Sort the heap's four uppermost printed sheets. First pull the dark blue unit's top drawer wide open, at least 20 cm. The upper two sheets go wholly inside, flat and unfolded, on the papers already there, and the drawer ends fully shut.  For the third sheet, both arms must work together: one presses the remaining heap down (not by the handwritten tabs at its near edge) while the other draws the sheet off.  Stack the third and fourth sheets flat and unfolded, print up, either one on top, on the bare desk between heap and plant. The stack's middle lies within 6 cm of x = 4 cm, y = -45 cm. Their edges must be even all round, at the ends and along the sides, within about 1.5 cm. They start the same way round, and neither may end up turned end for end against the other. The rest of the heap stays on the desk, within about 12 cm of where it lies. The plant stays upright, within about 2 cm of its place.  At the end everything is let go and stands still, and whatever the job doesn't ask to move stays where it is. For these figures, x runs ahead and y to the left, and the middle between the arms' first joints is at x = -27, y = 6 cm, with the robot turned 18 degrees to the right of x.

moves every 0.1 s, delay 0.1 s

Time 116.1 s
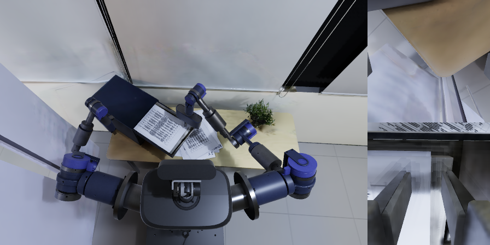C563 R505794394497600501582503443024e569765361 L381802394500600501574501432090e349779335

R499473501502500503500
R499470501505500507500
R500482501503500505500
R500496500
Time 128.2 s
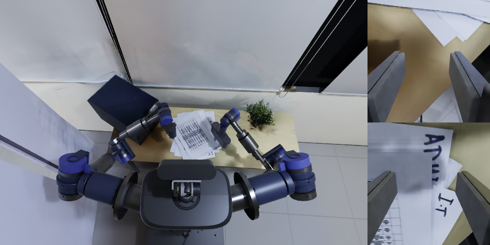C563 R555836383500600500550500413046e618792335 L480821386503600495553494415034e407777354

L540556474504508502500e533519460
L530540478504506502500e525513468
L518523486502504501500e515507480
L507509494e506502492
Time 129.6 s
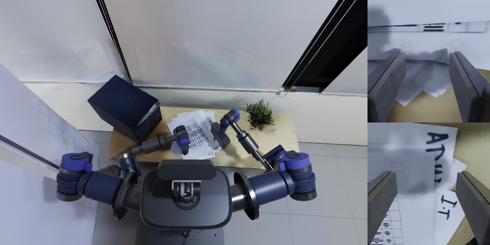C563 R555838383499600500549501413046e619792334 L494846377500600499545499411034e417784340

R501506500 L499510501
R500509500 L500508500
R500513500 L500507500
R500514500 L500506500e494497508
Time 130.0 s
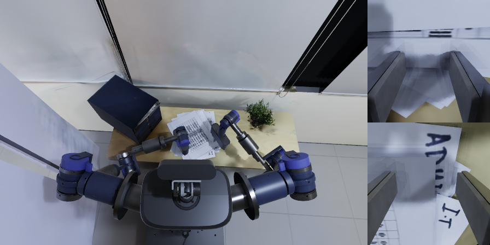C563 R555842383499600500549501413046e620793333 L494849377500600499545500411034e415783342

R501511500 L500503500e493496510
R501509500
R500505500500500500460
R500501500500500500460
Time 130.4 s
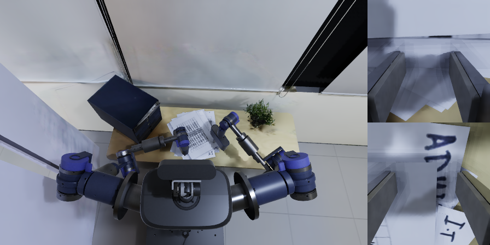C563 R555846383499600500549501413020e620793332 L494850377500600500545500411034e414782344

R500500500500500500471
R500500500500500500490
R500500500500500500490
R501500500500500500490
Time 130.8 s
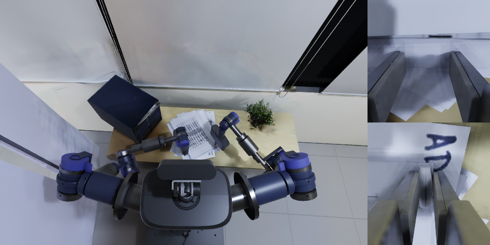C563 R555846383499600500549501413011e620793332 L494850377500600500545500411034e414782344

R500500500
hold
R500496500
R500492500
R500490500
R500492500 Le495496508
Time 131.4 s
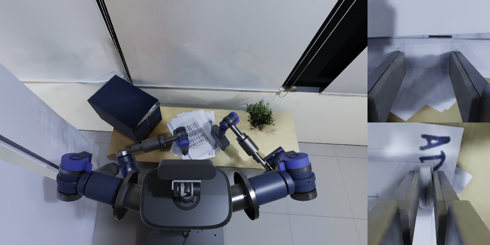C563 R556845382500600500550500413011e620793332 L494850377500600500545500411034e414782344

R500493500 Le494496509
R500493500500500499490
R500493501501500498490
R500494501
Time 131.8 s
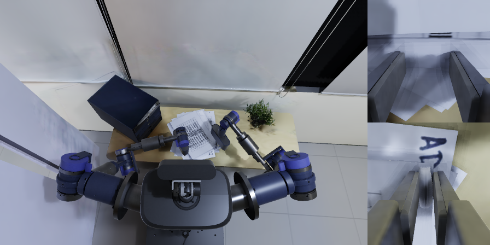C563 R556841383502600500550499413011e619793333 L494850377500600500545500411034e413781346

R500495500
R500495500500500499490
R500495500 Le495496507
R500496500501500499490 Le495496508
